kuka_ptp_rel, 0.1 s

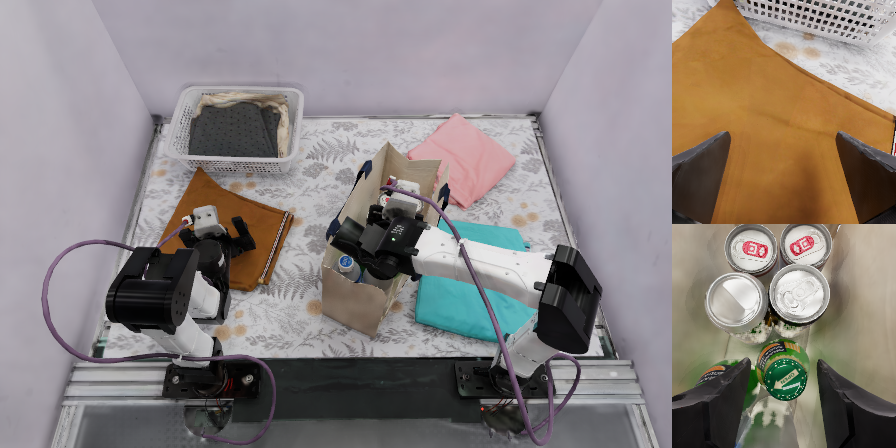R joints 62 92 73 -56 53 69, 257 -78 172, 78 -25 -57, -28 -96 3, 49. L joints -4 93 6 75 -11 -12, 341 309 70, 97 13 -19, 16 -97 17, 86. Camera -193 39 971, 52 0 -86, 0 -100 -1

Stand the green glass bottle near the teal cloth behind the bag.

R: PTP_REL {A1 -0.02, A2 0.00, A3 -0.04, A4 0.10, A5 -0.01, A6 -0.03}
R: GRIP(49.7)
